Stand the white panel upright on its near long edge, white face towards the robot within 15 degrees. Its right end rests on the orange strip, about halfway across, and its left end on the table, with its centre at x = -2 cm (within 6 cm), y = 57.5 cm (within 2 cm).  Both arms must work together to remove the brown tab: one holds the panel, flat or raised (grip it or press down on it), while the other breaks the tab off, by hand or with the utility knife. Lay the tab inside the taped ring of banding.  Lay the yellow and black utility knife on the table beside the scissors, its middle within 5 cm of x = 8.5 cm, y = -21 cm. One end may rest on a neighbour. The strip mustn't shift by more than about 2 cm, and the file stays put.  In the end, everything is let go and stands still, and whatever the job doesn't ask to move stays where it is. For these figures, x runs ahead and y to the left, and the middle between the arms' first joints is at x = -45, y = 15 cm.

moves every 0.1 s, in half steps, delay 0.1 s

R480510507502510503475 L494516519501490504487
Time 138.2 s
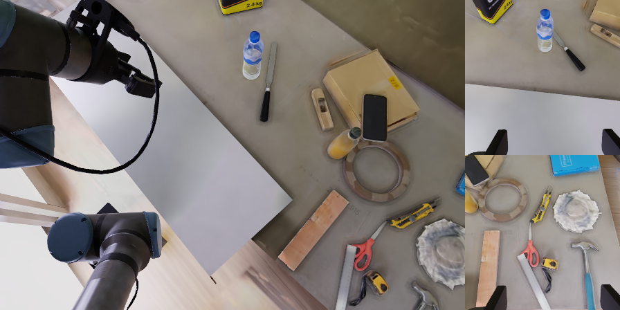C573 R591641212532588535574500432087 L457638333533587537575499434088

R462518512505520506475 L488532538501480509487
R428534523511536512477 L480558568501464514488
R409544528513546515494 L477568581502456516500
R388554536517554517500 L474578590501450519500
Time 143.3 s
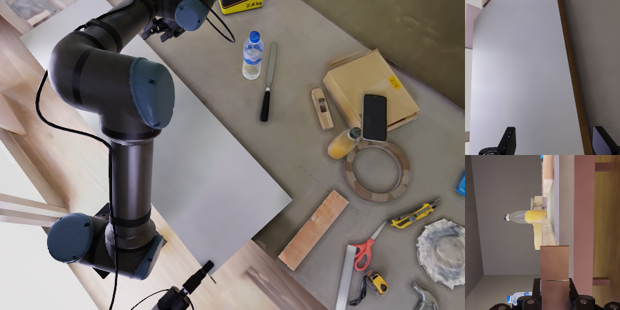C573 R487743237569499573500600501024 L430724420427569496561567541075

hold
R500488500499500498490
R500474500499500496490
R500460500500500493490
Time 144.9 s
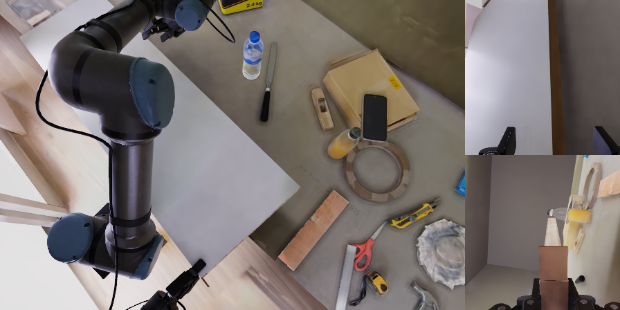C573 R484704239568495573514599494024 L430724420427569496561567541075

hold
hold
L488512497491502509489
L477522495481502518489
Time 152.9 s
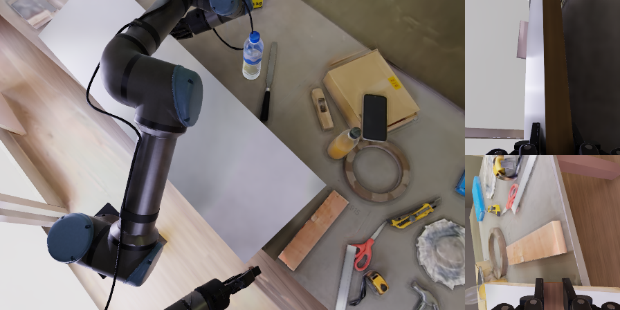C573 R519722233572559537448581473020 L438721421408537488532589532029

R547462531474488539490
R557472538473482531490
R539478526484486522490
R566484544478474524490
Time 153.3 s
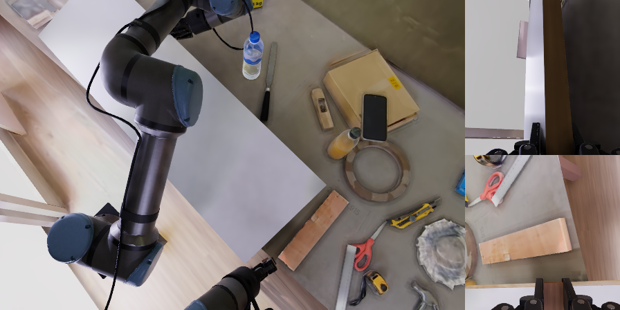C573 R528715239551581529432558455020 L438721421408537488532589532029

R551496537487476512490
R581500558481466514490
R558500542486474508490
R586506561483464507490
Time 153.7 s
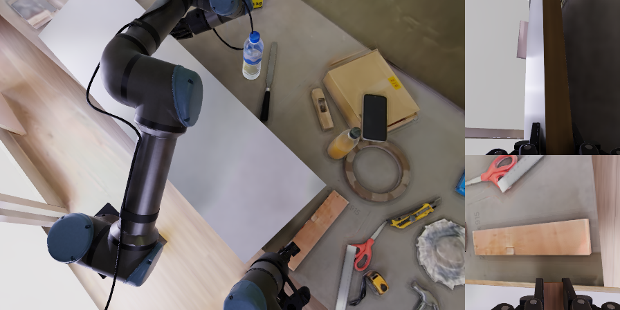C573 R539714247538589526436546438020 L438721421408537488532589532029

R554506540491476504490
R587510563485462506490
R594512573483454507490
R634516598476438508490
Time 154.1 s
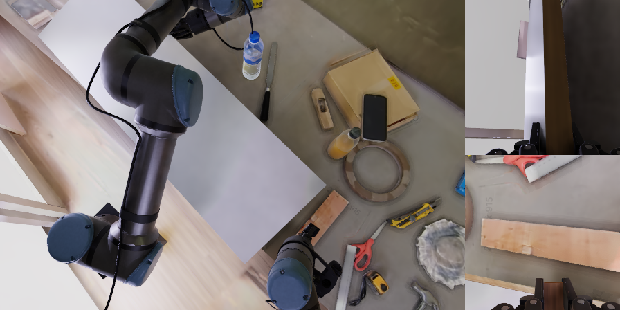C573 R552715256529592525449537422020 L438721421408537488532589532029

R632518598477440509490
R633518596474440509490
R632520595474440509490
R632518595476438508490
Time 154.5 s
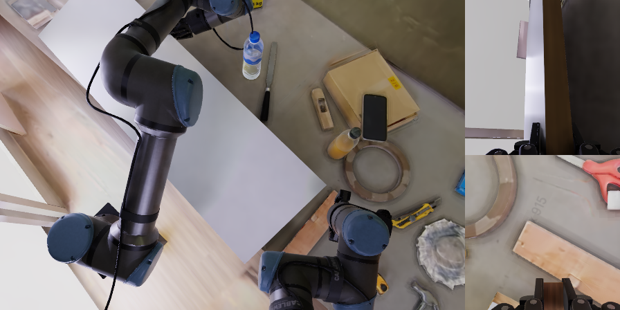C573 R579718276513597518486520403020 L438721421408537488532589532029

R632520595477438509490
R631520593477440509490
R625528592477446509490
R619536590480450507490
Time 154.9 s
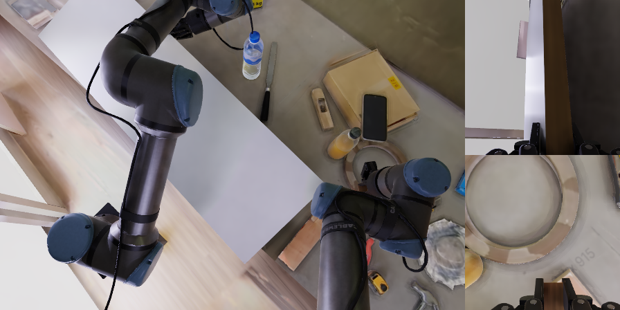C573 R599721291504600508519507402020 L438721421408537488532589532029

R596558579486466505490
R577572570491478504490
R552584556494492502490
R542584551
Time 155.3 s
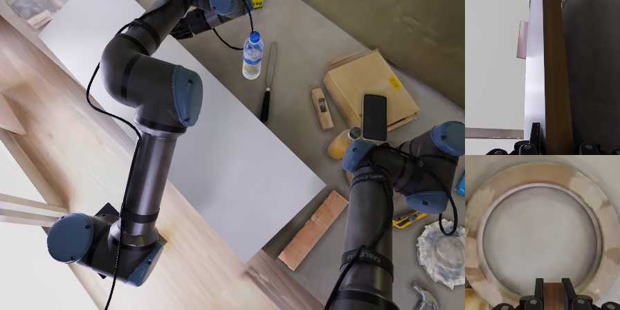C573 R616731306500600500538500408020 L438721421408537488532589532029

R523578528
R514568517
R504542502500500500534
R502524499500500500534
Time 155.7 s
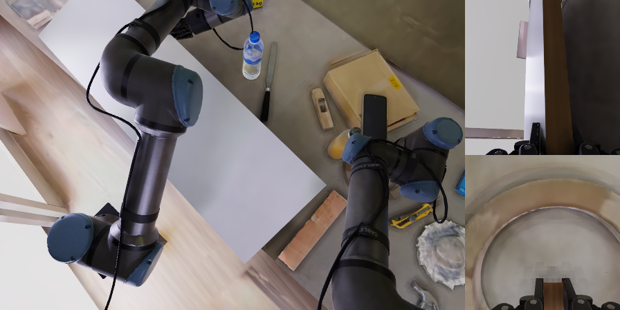C573 R620743311500600500539500408020 L438721421408537488532589532029

R502506496500500500534
R503504498500500500523
R502502499500500500510
hold
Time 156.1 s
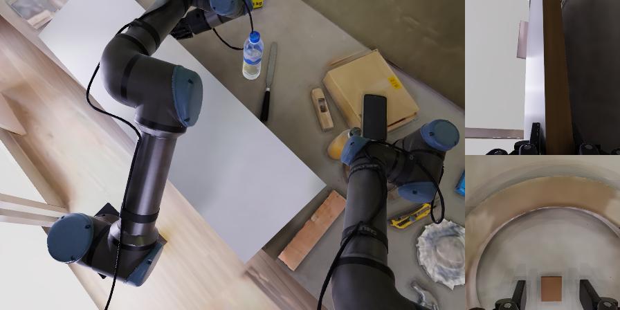C573 R620745311500600500540500408054 L438721421408537488532589532029

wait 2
R502464499
R502428496
R526408464
R547418435
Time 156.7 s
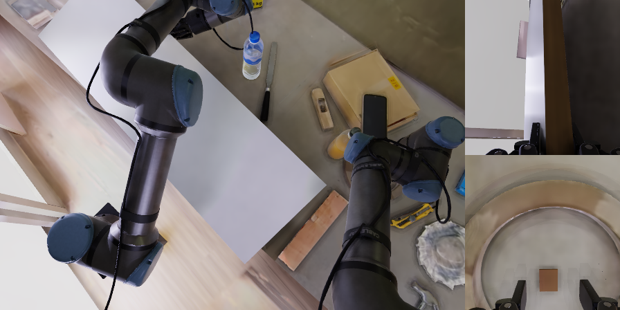C573 R620738310500600499539499408054 L438721421408537488532589532029

R568446399
R571464390
R576478384
R578478385
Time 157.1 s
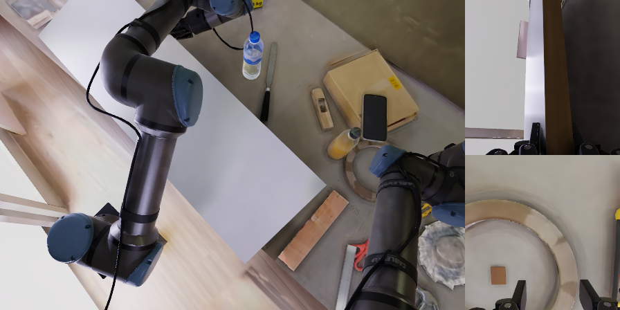C573 R631729293500600499539500408054 L438721421408537488532589532029

R569480397
R561480407
R536488447
R517492476
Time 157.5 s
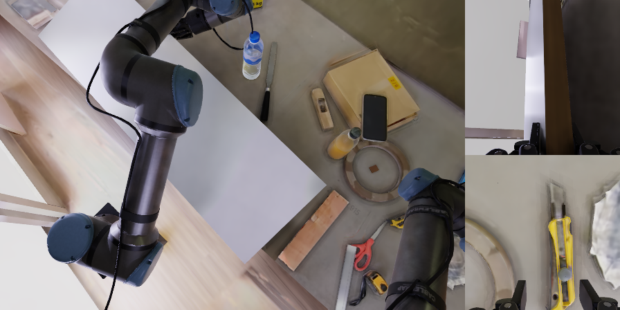C573 R643726275500600500539500408054 L438721421408537488532589532029

hold
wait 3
R497528500
R494560499500496500500
R493584497
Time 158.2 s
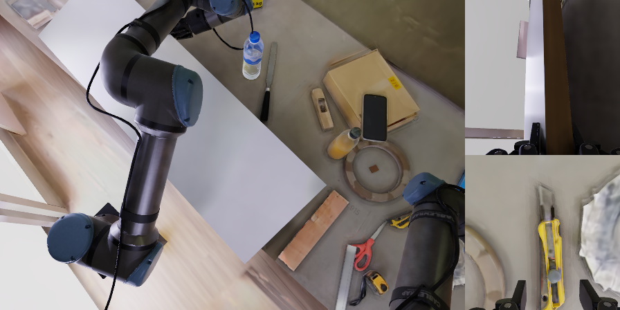C573 R644728273500600500540500408054 L438721421408537488532589532029

R493584497
R496574498
R498566501
R500540500500498500460
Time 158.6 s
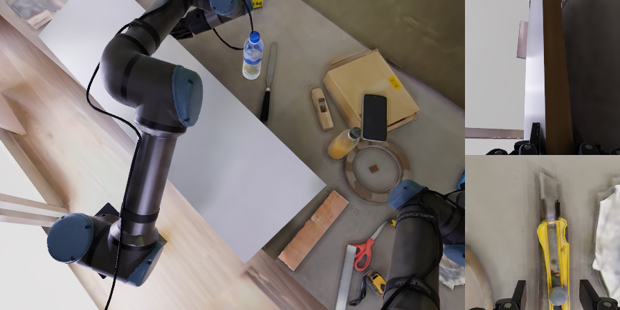C573 R644741273500600500541500409054 L438721421408537488532589532029

R500520500500498500460
R500504500500498500460
R500502500500500500463
R498502501500500500463
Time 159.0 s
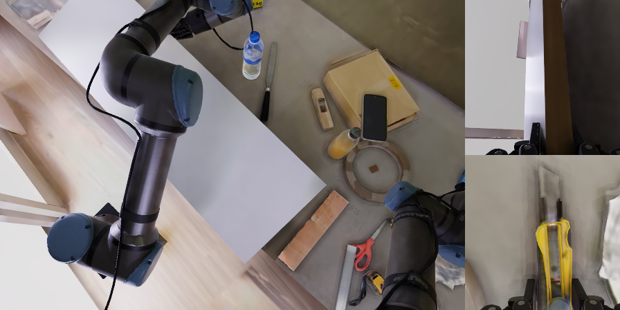C573 R644745273500600500542500409037 L438721421408537488532589532029

R498502501500500500463
R499464498
R498428497500498500490
R488418479500478500490
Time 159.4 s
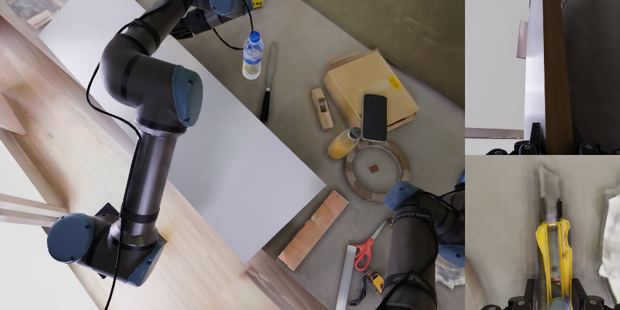C573 R643742273500600500542500409037 L438721421408537488532589532029

R478436462500458500490
R461470435500436500490
R455486424500428500490
R452498416502420499490
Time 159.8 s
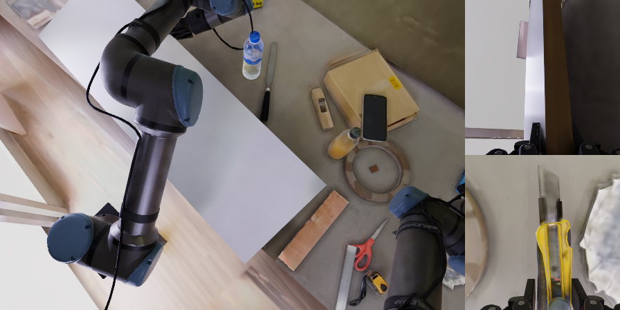C573 R638733265500600499565500424037 L438721421408537488532589532029

R453496418502420499490
R453498418500422500490
R454500422500424500490
R464526440500440500490
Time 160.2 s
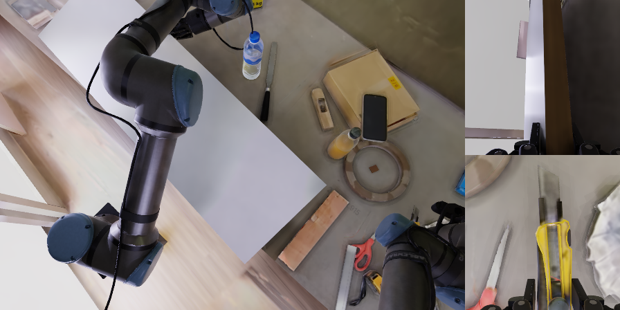C573 R629733250500600499593500464037 L438721421408537488532589532029

R475550454502456499490
R489562478500480500490
R495560489500492500490
R500536500500500500518
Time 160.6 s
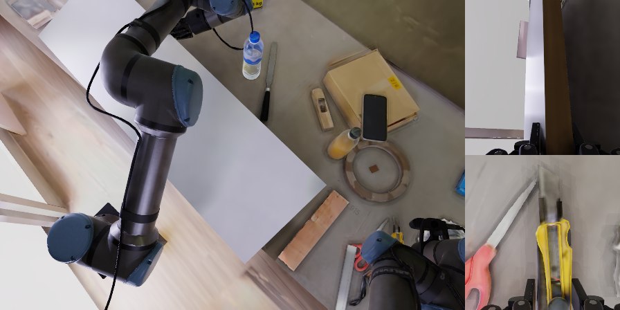C573 R625741243500600500599500489037 L438721421408537488532589532029

R500518500500500500518
R502500499500500500518
R502500499500500500511
hold
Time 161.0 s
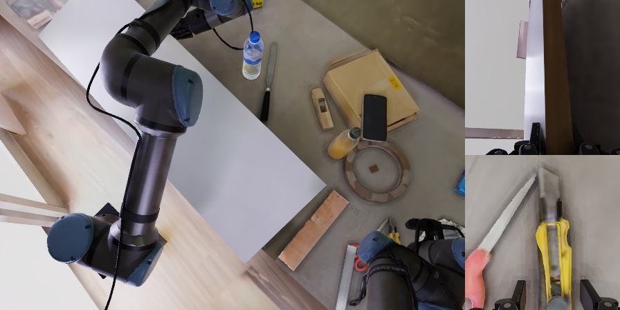C573 R625745243500600500599500489055 L438721421408537488532589532029

hold
R500464500
R500428500
R488398514504498512508
R474398529505496524508
